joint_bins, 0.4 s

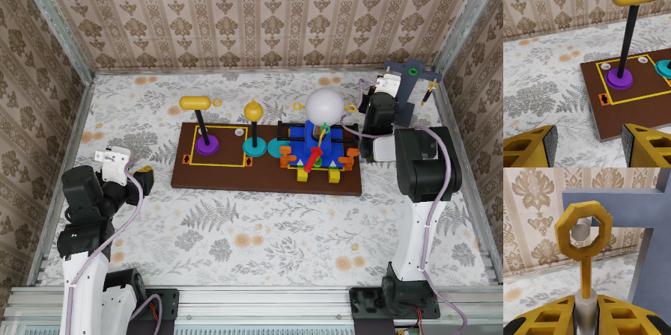R joints 3 121 60 51 20 3, 558 -339 123, 94 -31 -16, -31 -95 0, 11. L joints 11 36 29 -21 23 12, 266 288 201, 87 -24 -43, -26 -97 1, 44. Camera -171 2 959, 50 3 -87, 0 -100 -3

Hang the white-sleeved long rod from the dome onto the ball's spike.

130 91 94 119 123 124 0 128 128 128 128 128 128 120
